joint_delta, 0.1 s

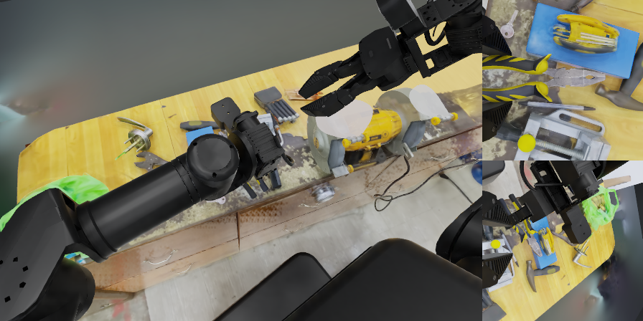R joints 32 -81 -72 -134 -88 73 32, 369 -253 272, 39 57 -72, 82 -57 -1, 36. L joints -91 9 -96 -100 167 1 84, 384 -119 68, 12 -1 -99, -6 -100 0, 59. Camera 167 49 701, 36 -25 -90, -57 -82 0

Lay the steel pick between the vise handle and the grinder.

R506532511474508463483498 L494526500469488517491479
